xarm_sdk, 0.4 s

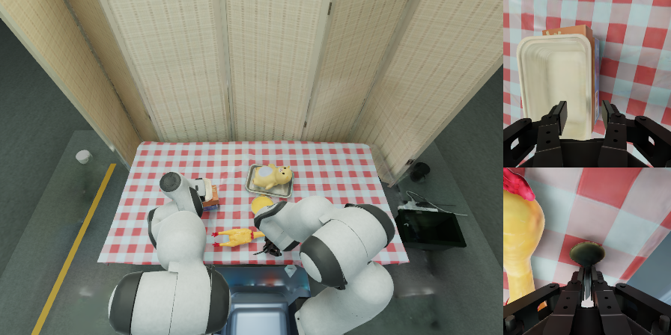R 259 -43 24, -16 39 -91, -93 -37 0, 6. L 415 297 192, 29 4 -95, -93 -21 -30, 40. Camera -83 10 1198, 56 2 -83, 4 -100 0
right.set_servo_cartesian([258.7, -43.2, 24.1, 179.8, 25.1, -68.2])
right.set_gripper_position(64)
left.set_servo_cartesian([414.8, 296.8, 191.6, -162.8, -1.4, -78.0])
left.set_gripper_position(399)

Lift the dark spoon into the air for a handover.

right.set_servo_cartesian([259.4, -44.5, 28.0, 179.9, 24.6, -68.1])
right.set_gripper_position(4)
left.set_gripper_position(400)
